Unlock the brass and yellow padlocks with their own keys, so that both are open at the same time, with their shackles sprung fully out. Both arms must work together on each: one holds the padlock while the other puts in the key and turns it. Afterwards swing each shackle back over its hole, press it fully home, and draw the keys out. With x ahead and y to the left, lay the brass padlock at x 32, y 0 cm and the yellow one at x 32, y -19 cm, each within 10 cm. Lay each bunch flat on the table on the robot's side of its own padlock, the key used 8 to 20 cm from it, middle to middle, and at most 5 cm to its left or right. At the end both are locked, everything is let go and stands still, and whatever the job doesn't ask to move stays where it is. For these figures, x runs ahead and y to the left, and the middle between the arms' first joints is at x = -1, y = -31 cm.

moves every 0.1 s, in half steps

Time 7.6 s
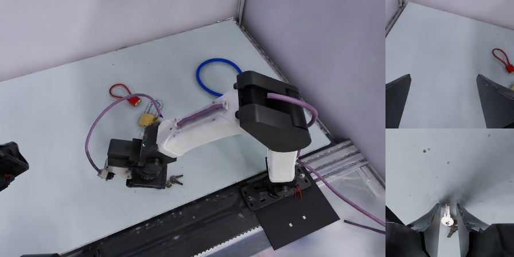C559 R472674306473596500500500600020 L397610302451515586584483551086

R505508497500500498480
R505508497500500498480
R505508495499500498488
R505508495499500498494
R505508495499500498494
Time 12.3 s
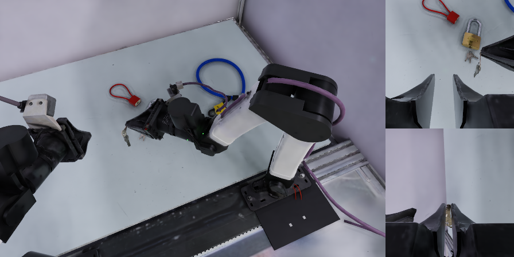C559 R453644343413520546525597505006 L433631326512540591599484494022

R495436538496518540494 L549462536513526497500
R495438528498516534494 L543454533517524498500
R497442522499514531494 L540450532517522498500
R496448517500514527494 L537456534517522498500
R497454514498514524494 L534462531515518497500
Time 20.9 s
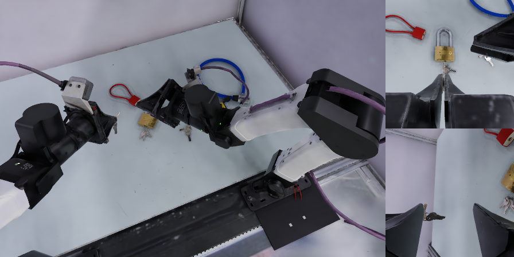C559 R467638351422522558540589520064 L448630338533534588594486470002

R533528518527490439500 L490512489503500515499
R535526519525488438500 L489516487502500517499
R539528518525488438500 L487520487502500517499
R541528518523486438500 L487522485500498516499
R541526518521484437500 L488526483500498516499
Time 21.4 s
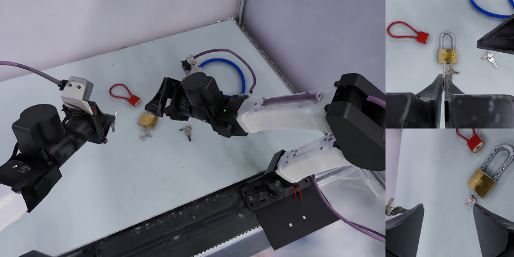C559 R473641354428539557564568535064 L448628338531532589595492470002

R543524519521480439500 L488530483498498518499
R543522519519480439500 L486532482498498518499
R545520517518476441500 L487532485496498516499
R546518515516474440500 L487534485495498513499
R547516518516472442500 L489534487493498511499
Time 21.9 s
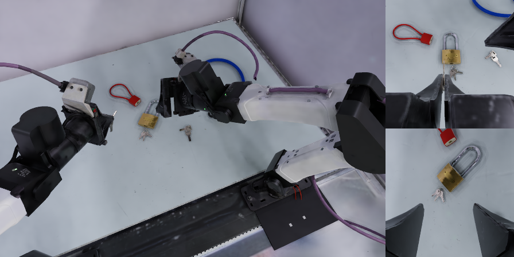C559 R480644356436553555577543548064 L448628337530531590595497470002

R548518516514472442500 L491536487494498509499
R548522516512470443500 L491536486492500508499
R548526516508468442500 L491536486492500508499
R550530516506466442500 L495528488494500507499
R550530516504464441500 L496516493497500505499
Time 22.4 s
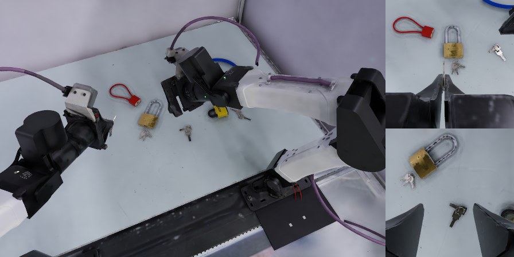C559 R488645360445567550577515562064 L447631336529534589595499470002

R550528514503460443500 L497506497
R550526514501460445500
R550524514498458448500
R551524512496456450500
R552522513493454451500
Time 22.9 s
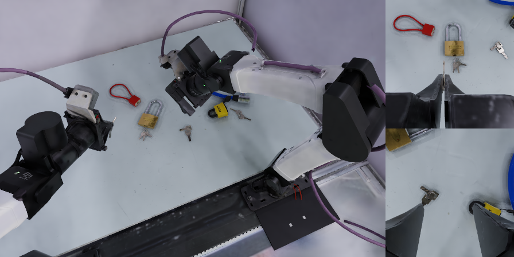C559 R497649363459581541561491579064 L446632335528535589595500470002

R553522511493452453500
R553522511490450454500
R551522510488450456500
R551522510486448457500
R551522508483446461500
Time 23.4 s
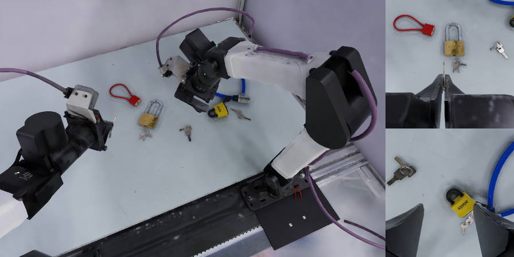C559 R506652367471591529535482592064 L446632335528535589595500470002

R554522507480446464500
R554522507477444466500
R550520504476446470500
R543518502475450475500
R538516497476456480500
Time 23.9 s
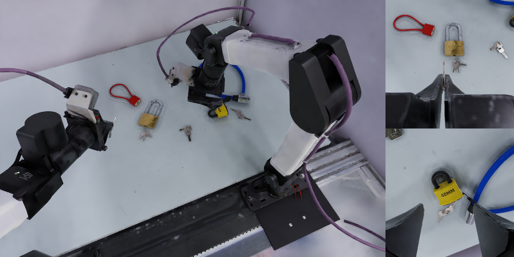C559 R515655370481597514506486599064 L446632335528535589595500470002

R526512494481468485500
R522510493482472489500
R520510493481476491500
R520510494481476491500
R522512495480478491500
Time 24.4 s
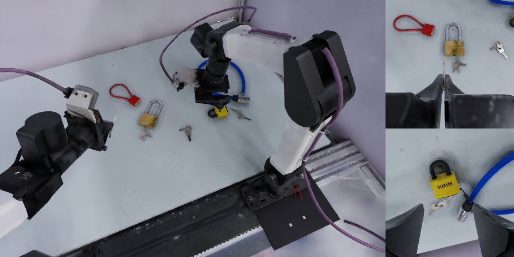C559 R519656371484599507490491599064 L446632335528535589595500470002

R520512493480478491500
R516510492481482491500
R513508491483486494500
R507506489484492496500
R507504489486494497500
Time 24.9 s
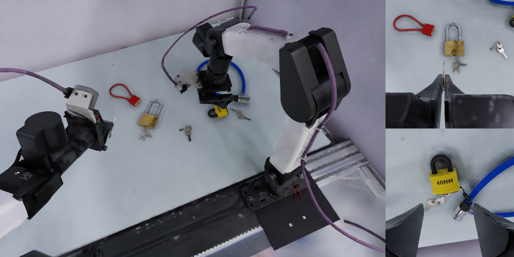C559 R520657372487599502482495598064 L446632335528535589595500470002

R505504489488498497500
R505504489488498497500
R504504491490500498500
R504504493492500498500
R503502495
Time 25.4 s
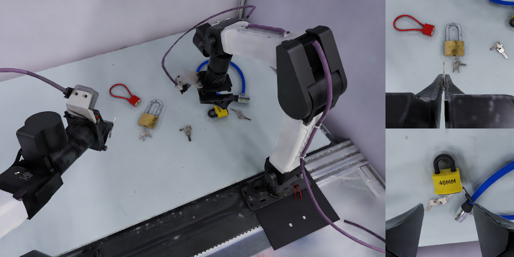C559 R521657371487599499481499598064 L446632335528535589595500470002

hold
hold
hold
hold
R496524499500488500494
R497542497502478500494
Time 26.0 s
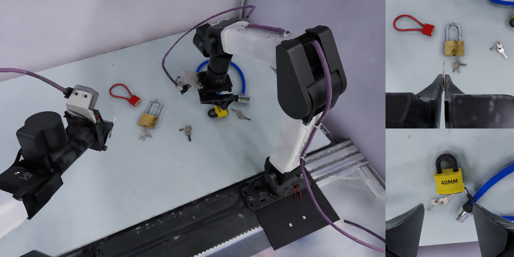C559 R521658370488599497479500598061 L446632335528535589595500470002

R495558495500472500495
R496562491500472500500
R495554495500480500500
R494546499502488500500
R495540497502492500500
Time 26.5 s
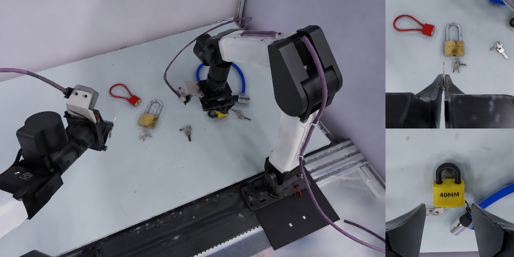C559 R521665370488599496469501595059 L446632335528535589595500470002

R497534495
R498532491
R498532491
R498534491
R500536490
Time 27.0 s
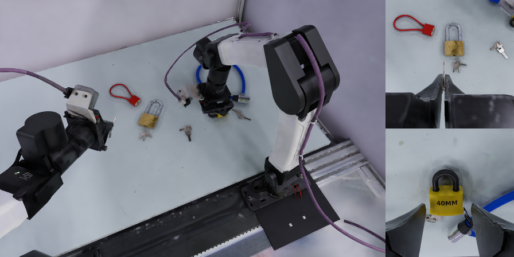C559 R521669371488599496468500595059 L446632335528535589595500470002

R500530490
R500522490
R500516490
R501516488
R501516488
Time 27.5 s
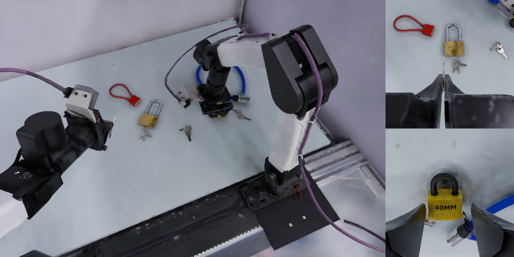C559 R521670371488599496468499595059 L446632335528535589595500470002

R501514488
R501512488
R500508492
R499504496
hold
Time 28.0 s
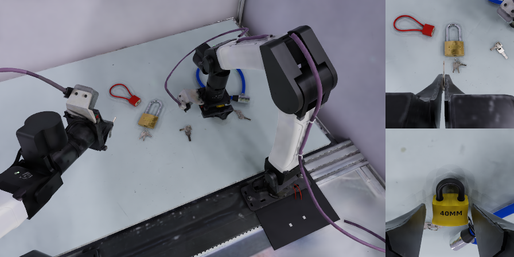C559 R521672369488599495467501594059 L446632335528535589595500470002

hold
hold
hold
R500500500500502500460
R500500500500502500460
R502500500500502500460
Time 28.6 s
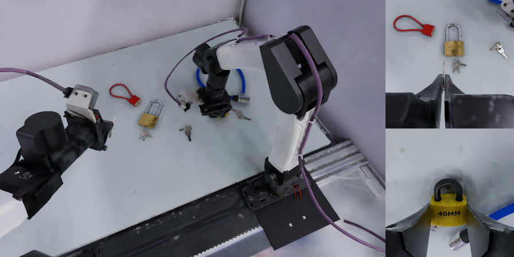C559 R521672370488599496467500594043 L446632335528535589595500470002

R502500499500500500460
R502500499500500500460
R502500499500502500460
R498464500500504500490
R494426501502508500490
R481410502509518506490
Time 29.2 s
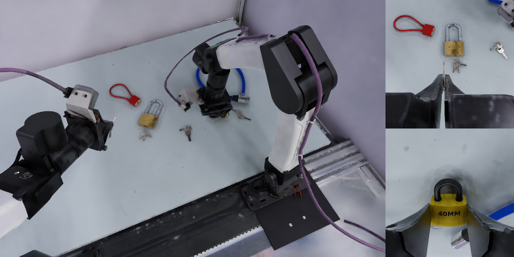C559 R521672369489599494467502594043 L446632335528535589595500470002

R470398503516528510490
R461412501521540515490
R457428500522550518490
R452444505522556520490
R451452509523560524490
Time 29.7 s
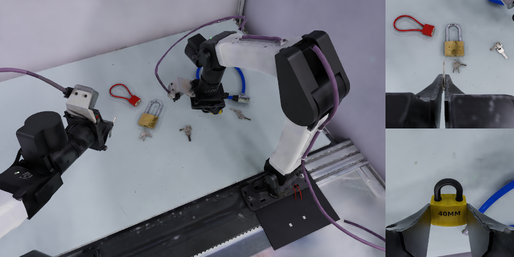C559 R514661366483598504487494599043 L446632335528535589595500470002

R448456512524562528490
R450458513524562530490
R447456514523562534490
R442456517524560539490
R442454519523560541490
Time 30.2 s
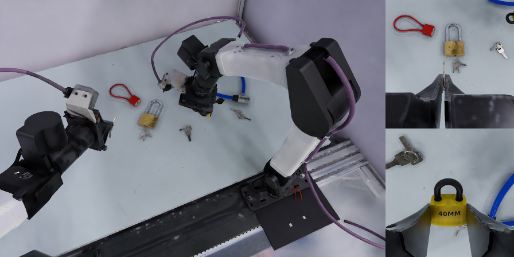C559 R506659364474595517520488597043 L446632335528535589595500470002

R440452520520560544490
R437448522519558548490
R435446523519558550490
R435446523516556553490
R432442525516554555490
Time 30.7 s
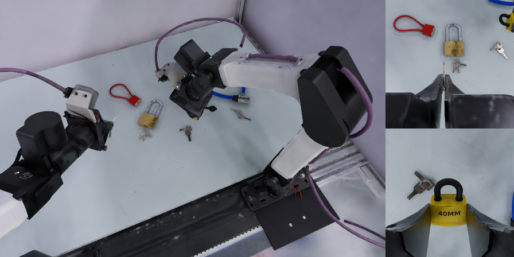C559 R498657362463588529549492587043 L446632335528535589595500470002

R430440526515552557490
R430438526515552559490
R427434528512550562490
R427432528511548564490
R427428530509546566490
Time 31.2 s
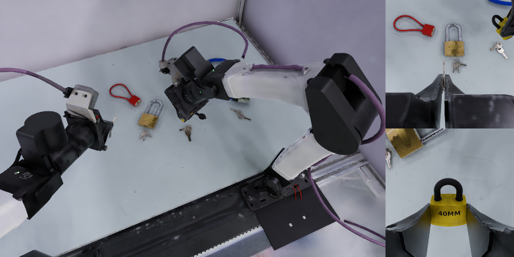C559 R491656360453580538570508571043 L446632335528535589595500470002

R425426529508546568490
R425422529507544572490
R425418529507542574490
R425414529505540573490
R423410531505538575490
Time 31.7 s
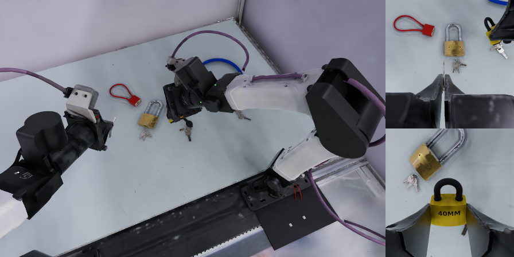C559 R483655359443569545579531553043 L446632335528535589595500470002

R421406530504536577490
R423406529502534579490
R426404527499532580490
R426402527497532580490
R426404527495530581490
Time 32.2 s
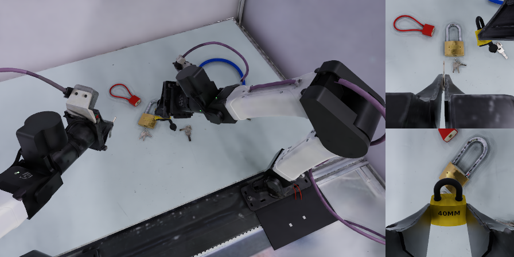C559 R474652358432554550573558536043 L446632335528535589595500470002

R426408525493526581490
R430410524491524580490
R433406523491522580490
R433400521491520582490
R434394519490520584490
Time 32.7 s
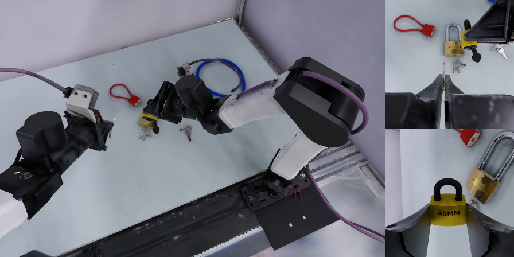C559 R466651357424540552555581518043 L446632335528535589595500470002

R438392518490518584490
R440390517488516584490
R443388513488514584490
R447388508489512582490
R461392509496510569490
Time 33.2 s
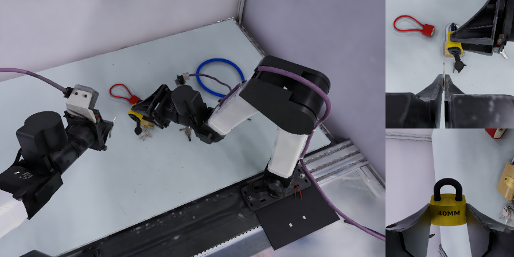C559 R457649356419525552531595502043 L446632335528535589595500470002

R470396503500510560490
R479398501504510550490
R480404499506508545490
R482414498507508541490
R485422501506508536490
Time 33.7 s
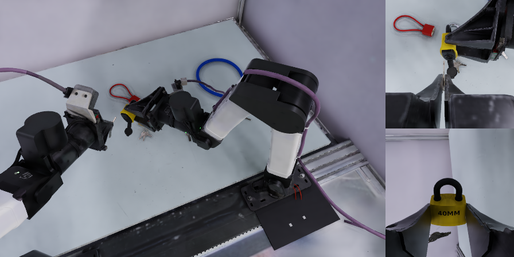C559 R453645353416517552518598497043 L446632335528535589595500470002

R487426501506508536490
R488426499506508534490
R489426503506508534490
R492426506507508531490
R495426511508508529490
